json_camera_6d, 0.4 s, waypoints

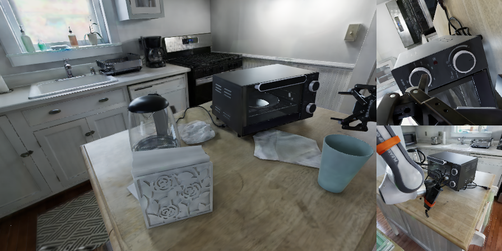R 530 -70 653, -32 -20 93, -19 97 15, 88. Camera 390, -6 -88 -48
{"arm": {"position": [0.530, -0.070, 0.653], "rotation": [0.928, 0.126, 0.350, -0.187, 0.971, 0.146], "gripper": 0.088}}

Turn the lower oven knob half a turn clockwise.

{"arm": {"position": [0.527, -0.076, 0.634], "rotation": [0.916, 0.141, 0.375, -0.211, 0.966, 0.153], "gripper": 0.088}}
